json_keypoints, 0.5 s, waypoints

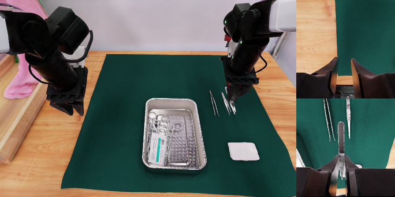R 348 -242 90, 26 -5 -96, -7 -100 3, 9. L 265 188 119, 36 0 -93, 0 -100 -1, 25. Camera -69 -10 494, 71 2 -70, 2 -100 -1
{"right": {"points": [316.4, -235.5, 205.7, 349.1, -227.0, 89.7, 347.0, -256.4, 90.7]}, "left": {"points": [221.6, 187.4, 231.4, 264.9, 165.4, 119.4, 264.9, 210.6, 119.6]}}

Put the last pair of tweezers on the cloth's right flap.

{"right": {"points": [357.1, -288.6, 169.8, 391.9, -280.4, 54.8, 391.5, -300.4, 55.0]}, "left": {"points": [221.7, 186.8, 231.2, 264.7, 164.8, 119.0, 264.6, 211.1, 119.4]}}
